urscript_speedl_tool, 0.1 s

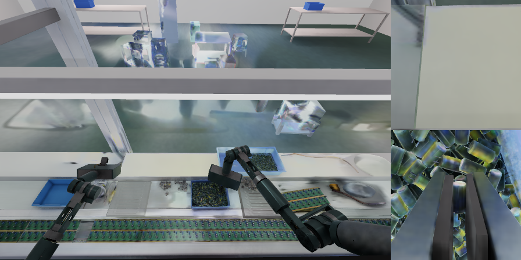R 145 841 418, 0 100 0, 92 0 -38, 4. L -424 741 495, -3 66 75, 100 3 1, 80. Base. Camera 893, 1 70 71, 100 -1 0

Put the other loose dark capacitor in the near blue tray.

speedl(in_tool([-0.028, -0.041, 0.038, 0.04, -0.02, -0.11]), a=5) # right
rq_move(255) # right
speedl(in_tool([0.000, 0.000, 0.000, 0.00, 0.00, 0.00]), a=5) # left
rq_move(1) # left
set_base([0.000, 0.000, 0.00])
